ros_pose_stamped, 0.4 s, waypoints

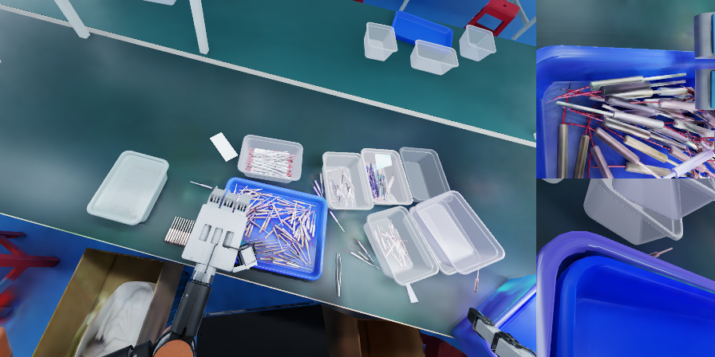R 226 -482 144, 57 -2 -82, -1 100 -4, 141, tips -102 -34 150, -164 -200 127, -135 -219 125, -105 -237 123. L 462 76 45, 9 6 -99, 98 19 10, 48, tips -100 59 140, -112 135 142, -73 131 134, -44 143 127. Camera 348 62 631, 41 -12 -90, -9 -99 10
right_pose: {position: {x: 0.2261, y: -0.4818, z: 0.1442}, orientation: {x: -0.011, y: 0.954, z: -0.016, w: 0.299}}
right_gripper: {position: 0.1415}
right_thumb: {thumb_x: -0.1016, thumb_y: -0.0337, thumb_z: 0.1495}
right_index: {index_x: -0.1638, index_y: -0.2004, index_z: 0.1270}
right_middle: {middle_x: -0.1345, middle_y: -0.2186, middle_z: 0.1248}
right_ring: {ring_x: -0.1053, ring_y: -0.2367, ring_z: 0.1229}
left_pose: {position: {x: 0.4624, y: 0.0762, z: 0.0450}, orientation: {x: 0.633, y: 0.772, z: 0.053, w: 0.014}}
left_gripper: {position: 0.0484}
left_thumb: {thumb_x: -0.1004, thumb_y: 0.0585, thumb_z: 0.1396}
left_index: {index_x: -0.1119, index_y: 0.1355, index_z: 0.1422}
left_middle: {middle_x: -0.0729, middle_y: 0.1315, middle_z: 0.1338}
left_ring: {ring_x: -0.0441, ring_y: 0.1426, ring_z: 0.1274}

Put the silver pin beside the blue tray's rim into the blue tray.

right_thumb: {thumb_x: -0.1015, thumb_y: -0.0337, thumb_z: 0.1495}
right_ring: {ring_x: -0.1053, ring_y: -0.2368, ring_z: 0.1228}
left_pose: {position: {x: 0.4630, y: 0.0757, z: 0.0447}, orientation: {x: 0.632, y: 0.773, z: 0.053, w: 0.015}}
left_gripper: {position: 0.0701}
left_thumb: {thumb_x: -0.1005, thumb_y: 0.0576, thumb_z: 0.1400}
left_index: {index_x: -0.1120, index_y: 0.1357, index_z: 0.1423}
left_middle: {middle_x: -0.0798, middle_y: 0.1434, middle_z: 0.1385}
left_ring: {ring_x: -0.0504, ring_y: 0.1544, ring_z: 0.1332}
